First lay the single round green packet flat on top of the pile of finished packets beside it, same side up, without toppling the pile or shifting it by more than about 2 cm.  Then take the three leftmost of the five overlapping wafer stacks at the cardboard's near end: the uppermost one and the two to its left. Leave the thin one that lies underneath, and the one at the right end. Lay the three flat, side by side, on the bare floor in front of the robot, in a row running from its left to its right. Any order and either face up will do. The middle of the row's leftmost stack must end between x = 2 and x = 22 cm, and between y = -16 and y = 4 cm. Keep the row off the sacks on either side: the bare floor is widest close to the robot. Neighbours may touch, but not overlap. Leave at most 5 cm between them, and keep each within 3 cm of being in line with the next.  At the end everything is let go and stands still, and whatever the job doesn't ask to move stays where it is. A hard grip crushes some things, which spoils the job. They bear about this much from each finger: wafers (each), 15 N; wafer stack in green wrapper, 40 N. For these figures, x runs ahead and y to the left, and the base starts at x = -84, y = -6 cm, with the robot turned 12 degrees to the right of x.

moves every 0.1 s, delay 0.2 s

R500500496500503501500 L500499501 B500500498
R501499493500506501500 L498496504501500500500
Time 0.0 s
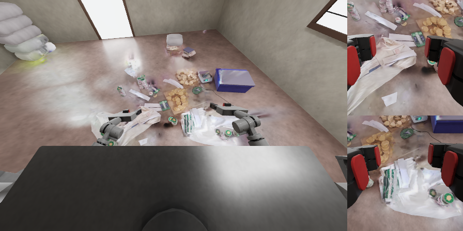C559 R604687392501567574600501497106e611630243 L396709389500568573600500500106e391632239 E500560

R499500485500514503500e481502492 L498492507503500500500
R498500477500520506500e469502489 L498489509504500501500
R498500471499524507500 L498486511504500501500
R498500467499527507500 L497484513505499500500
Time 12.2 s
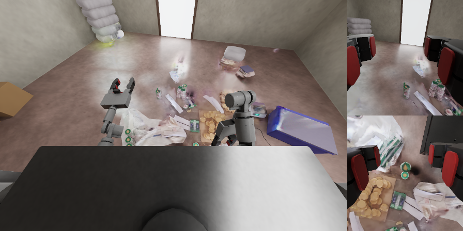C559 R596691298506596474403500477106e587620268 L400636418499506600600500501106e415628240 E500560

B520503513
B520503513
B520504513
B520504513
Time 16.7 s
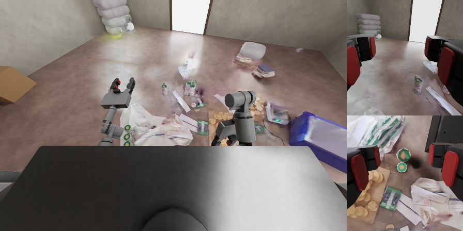C559 R588694293506596474402500479106e578624264 L394639418501506600600500499106e406632239 E500560

R500518500e500517500 L500518500e500517500
R500517500e500517500 L501517500e499517499
R500517500e501517500 L501517500e499518499
R500518500e501517500 L500518500e499518500
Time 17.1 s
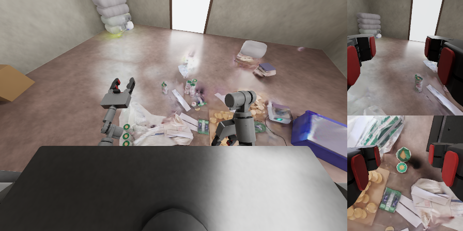C559 R593697292506596474403500478106e584626264 L397642414499506600600501501106e413634236 E500560

R500518500e500517500 L500517500e500517500
R500517500e500517500 L500517500e500517500
R500517500e500517500 L500518500e500517500
R500518500e500517500 L500517500e499518500
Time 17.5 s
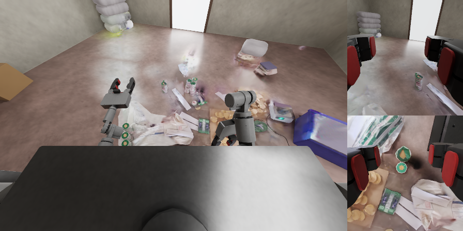C559 R593693297506596474402500478106e583623268 L398639421500506600600500500106e412631242 E500560

R500518500e500517500 L500517500e499518500
R500517500e500517500 L500518500e500517500
R500517500e500517500 L500517500e500517500
R500518500e500517500 L501517500e499517500
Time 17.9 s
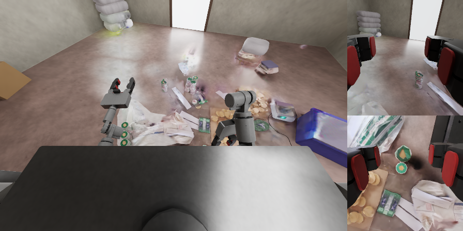C559 R590693291506596474403500477106e581622262 L394638413499506600600500501106e409631234 E500560

R500518500e500517500 L500518500e499518500
R500517500e500517500 L500518500e499517500
R499517500e500517500 L500517500e500517500
R500518500e500517500 L500517500e500517500
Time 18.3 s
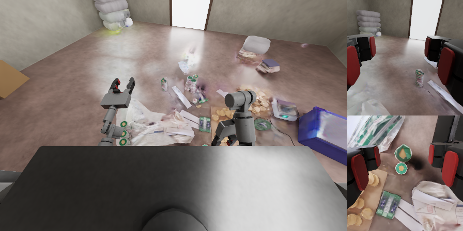C559 R594694295506596474402500478106e585624266 L398640418499506600600501501106e414632239 E500560

R500518500e500517500 L500517500e499518500
R500518500e500517500 L501517501e499518500
R500517500e500517500 L500518500e500517500
R500517500e501517500 L500518500e500517499
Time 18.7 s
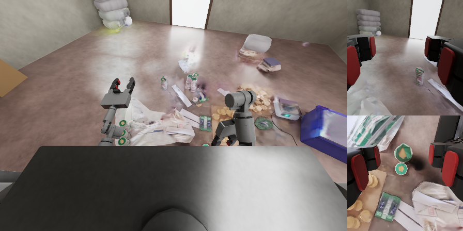C559 R594695297506596474402500478106e585624268 L399640420500506600600500500106e413633242 E500560

R500518500e500517500 L501517500e500517499
R500518500e500517499 L500517500e500518499
R500517500e500517500 L500518500e499517499
R500518500e500517500 L500518500e500518499
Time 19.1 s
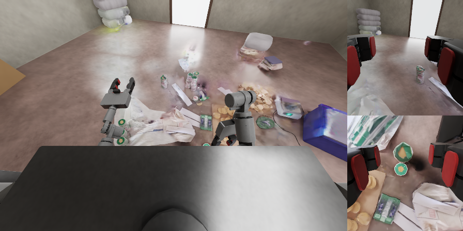C559 R596694296506596474403500478106e586623267 L400639418499506600600500501106e415631240 E500560

R500518500e500517499 L500517500e499518499
R500517500e500517500 L500517500e500517499
R500517500e500517500 L500517500e500517499
R500512500e500512500 L500511500e500512499
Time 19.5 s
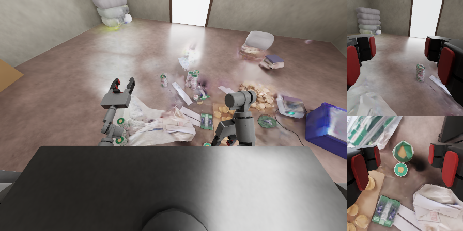C559 R590696299506596474403500478106e581625270 L394641421499506600600500501106e409633243 E500560

R500506500e500506500 L501506500e500506499
R500503500e500503500 L501503500e500503499
R500502500e500504501 L500502500e500504500
R500502500e500504501 L500503500e499505500
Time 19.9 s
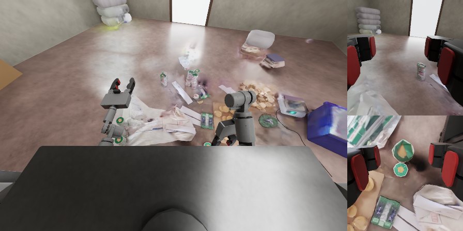C559 R594695293506596474402500478106e585624263 L399640416500506600600501500106e413632237 E500560

R500503500e499505501 L500503500e500506500
R500504500e500505500 L500504500e501505500
R500503500e500504500 L500503500e501504500
R500503500e499504501 Le500505500
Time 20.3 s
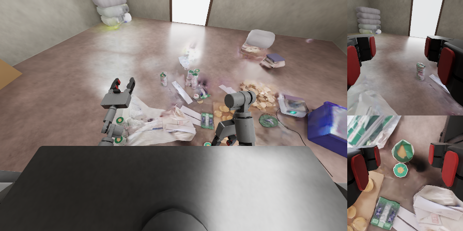C559 R594695292506596474402500478106e585624263 L400640416500506600600500500106e413632237 E500560

R500502500e499505501 L500502500e500506500
R500503500e500505501 L500504500e501505500
R500503500e500504500 L500503500e501504500
R499503500e500505501 L500503500e500505500
